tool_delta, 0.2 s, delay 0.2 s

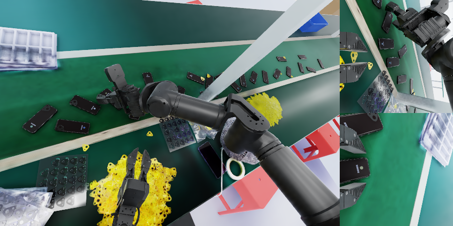R -44 675 384, -44 78 46, 72 0 69, 65. L 107 604 119, 16 45 88, 98 0 -18, 23. Camera 691, 31 85 42, 94 -34 0

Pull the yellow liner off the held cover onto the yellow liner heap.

R510503486500500500501 L483507481496495502493
